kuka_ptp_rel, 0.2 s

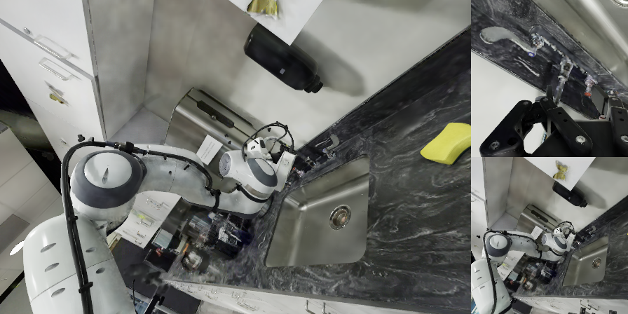R joints 9 33 1 -119 -19 197 -14, 717 170 168, 67 21 -72, -56 77 -29, 55. Camera 125 -447 484, 60 79 -13, 36 -41 -84

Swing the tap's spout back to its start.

PTP_REL {A1 5.48, A2 -1.51, A3 -1.94, A4 -3.74, A5 7.15, A6 3.80, A7 2.65}
GRIP(55.0)
